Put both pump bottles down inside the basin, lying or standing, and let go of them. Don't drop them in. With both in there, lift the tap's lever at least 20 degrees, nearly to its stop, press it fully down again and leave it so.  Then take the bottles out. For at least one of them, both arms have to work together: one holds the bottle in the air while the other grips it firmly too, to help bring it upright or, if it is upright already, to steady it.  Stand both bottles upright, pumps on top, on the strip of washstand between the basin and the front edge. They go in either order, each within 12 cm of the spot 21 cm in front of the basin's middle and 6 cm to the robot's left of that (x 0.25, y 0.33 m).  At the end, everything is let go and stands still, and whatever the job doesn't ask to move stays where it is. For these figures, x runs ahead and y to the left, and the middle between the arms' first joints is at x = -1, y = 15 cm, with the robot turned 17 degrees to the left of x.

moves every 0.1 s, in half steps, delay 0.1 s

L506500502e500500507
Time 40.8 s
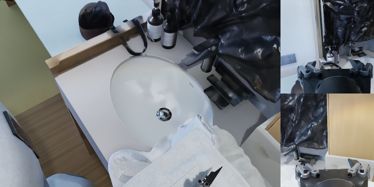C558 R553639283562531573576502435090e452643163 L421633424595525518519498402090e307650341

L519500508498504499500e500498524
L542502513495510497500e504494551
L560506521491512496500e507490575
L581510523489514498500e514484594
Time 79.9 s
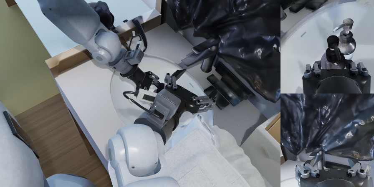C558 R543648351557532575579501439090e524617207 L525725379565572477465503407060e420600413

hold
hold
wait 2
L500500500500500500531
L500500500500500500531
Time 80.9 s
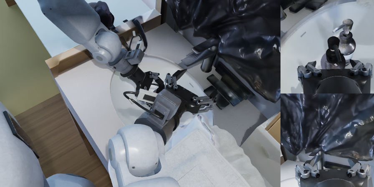C558 R543648351558532575579501439090e525618208 L526725379565573477465502406089e420599413

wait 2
R499506512501502498500 L493494503
R497512522501506498500 L487486505
R492516523 L485486504
R492514523499502502488 L483486503
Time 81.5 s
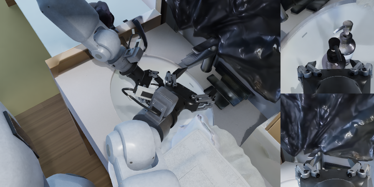C558 R543650354560531574578501437090e527618213 L524723380565573478465502406089e418598413

R496514524499504502488 L482484505
R493516529500504500492 L481482507
R494518527500504500500 L481482507
R491520528499504502500 L481482504
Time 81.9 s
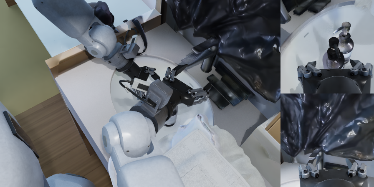C558 R543652359563531571575500434079e530619222 L521719381565573477465502406089e413595414

R494516527500504500500 L481482504
R494516527500504500500 L482482505
R495518525499504502490 L482484505
R494516527501504503490 L483484503
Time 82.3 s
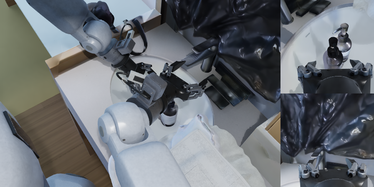C558 R542655364565531569573500431076e533620231 L518715382565573478465503406089e409592415

R495516525502504501493 L483484503
R494516527500504500500 L485484504
R494518527500506500500 L484484506
R494516527 L482484505
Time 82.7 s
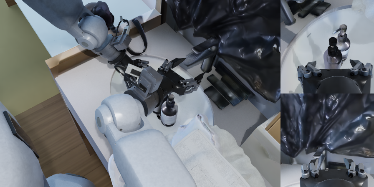C558 R541658369568531566570501428070e534621240 L515712383565573477465502407089e404590415

R492518526499504502500e502488547 L483484503
R494514523e500484546 L484486502
R495510525500504500491 L489490502
R498514521500506500491 L492494502
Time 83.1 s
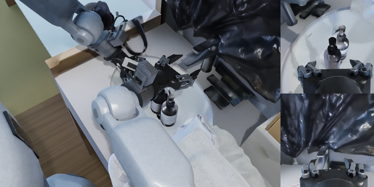C558 R541660373570531564567501426067e535621249 L512709384565573477465502406089e400588415

R493516524500504500494 L492496502
R495514521 L493496500
R495512518500502500500e498484532 L494496501
R497510515e498480532 L494496501
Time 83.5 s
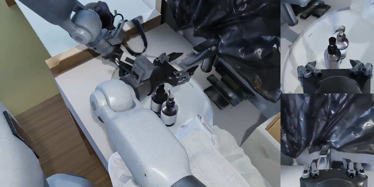C558 R540663377572531562565501424061e534621255 L511708384565573477465502407089e399588415

R496506517498502499500 L494498501
R497508512 L494498501
R494508513500502500500 L494498501
R498508511 L494498501
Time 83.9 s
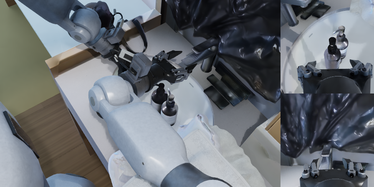C558 R540664380573531561564500423061e534619260 L511707385565573477465502406089e398587415

R495508511e495486521 L496500499
R496506509502502501500e495482521 L496500499
R496502509 L496500499
R497504508
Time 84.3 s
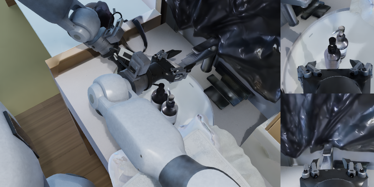C558 R539665382574531560563501422061e533618264 L510707385565573477465502406089e397587415

R497506508
R496506509500502500500
R496508509e493482524
R495506511e494478523
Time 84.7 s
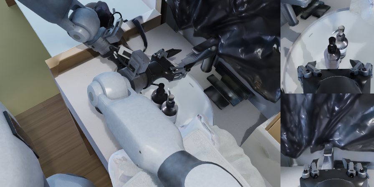C558 R539666383574531559562501421061e533618266 L510707385565573477465502407089e397587415

R498502511
R496504509500502500500
R495506511
R494506508
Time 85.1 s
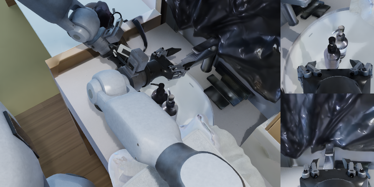C558 R539667385575531558561500421061e532616269 L510707385565573477465502407089e397587415

R498504503e497486508
Re497484508
R496498502
hold
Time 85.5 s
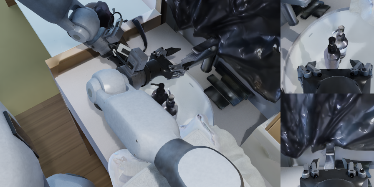C558 R539667385575531558561500421061e531614270 L510707385565573477465502407089e397587415

R496500502
hold
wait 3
R507504507500500500495
R515508513500500500495
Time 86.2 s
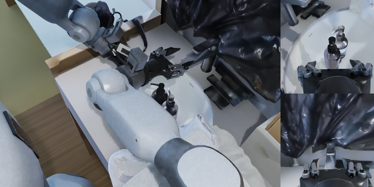C558 R539667386575531559562501421060e531615271 L510707385565573477465502407089e397587415

R535516526499500502492
R549524538499500502493
R555522537500502500492
R546520531498502499495
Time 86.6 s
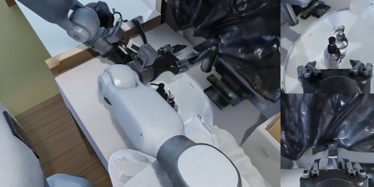C558 R546671393574531560562502422051e531616272 L510707385565573477465502407089e397587415

R528512516
R517508507
R513508506
R511506505499500502495
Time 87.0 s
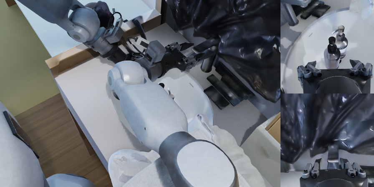C558 R551672396574531559562501421049e531618274 L510707385565573477465502407089e397587415

R509506504499500502495
R506502502500500500492
R504502498500502500492
R503500499500502500492
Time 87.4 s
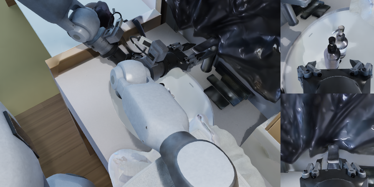C558 R551673396574532559562501421040e531618274 L510707385565573477465502407089e397587415

R503500499500500500492
R503500499500500500492
R503500499500500500492
R499496502495500504492
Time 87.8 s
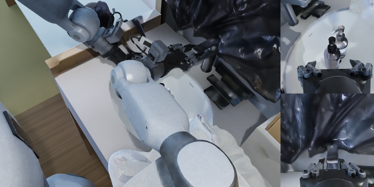C558 R552673396575532558561501421031e531618273 L510707385565573477465502407089e397587415

R497494501492500509492
R496484502488498518492
R496478502483498525495
R499470504479500527495
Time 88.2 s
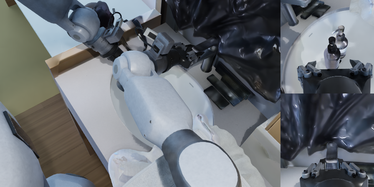C558 R551672395569548554561500421028e531614273 L510707385565573477465502407089e397587415

R501470506478500529506
R504466508481500528500
R506468509482500527500
R506472509488500518500
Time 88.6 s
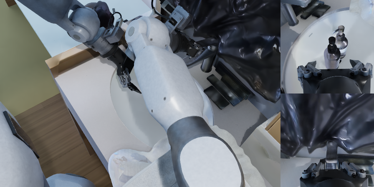C558 R551668395556571544562500421028e530609274 L510707385565573477465502407089e397587415

R508476510493500510500
R503486509
R502488508
R502488508
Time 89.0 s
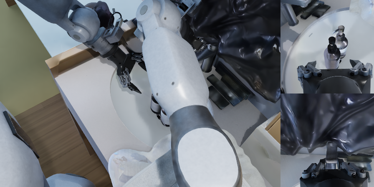C558 R551667395552575540562500421028e529606276 L510707385565573477465502407089e397587415

R502488508
R502488508
R502488508
R502488508
R502488508
R502488508
R502488508
R502488508
R502488508
R502488508
R502490508505500496500
R502492508507500493500
R500496507513500487500
R498502506516500484500
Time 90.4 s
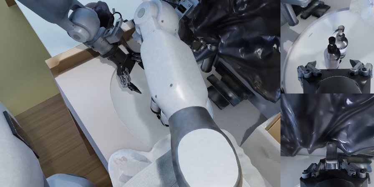C558 R552667396556570543561500421029e529608275 L510707385565573477465502407089e397587415

R493508503515498481500
R492514502515498481500
R490518501514498483500
R490518501514498483500
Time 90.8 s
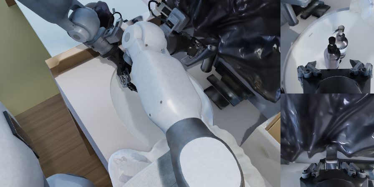C558 R552668396566556550560501420029e530611273 L510707385565573477465502407089e397587415

R492518502514498483500
R492520502514496483500
R492520502514496483500
R492520502513498485500
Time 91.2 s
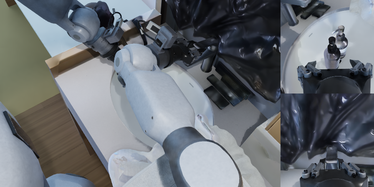C558 R553670396572540556561501421029e531615273 L510707385565573477465502407089e397587415

R494520501511500483500
R494520501511498483500
R494516501508498488500e499528504
R494514501504498493500e499522504
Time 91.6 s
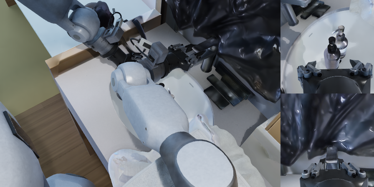C558 R553673396576526559562501421029e531619274 L510707385565573477465502407089e397587415

R494510501
R494508501
R494508501
R494508501
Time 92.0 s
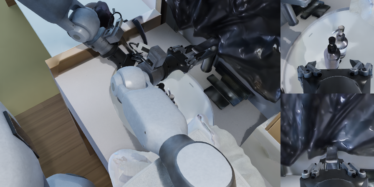C558 R553673396576525560562501421029e531621274 L510707385565573477465502407089e397587415

R494508501
R494508501
R494508501
R494508501
R494508501
R494508501
R494508501
R494508501
R494508501
R494508501499500502525 L507508497
R494508501499500502525 L513516495
R500502500500500500518 L519520493
R504498498500500500505 L521522495
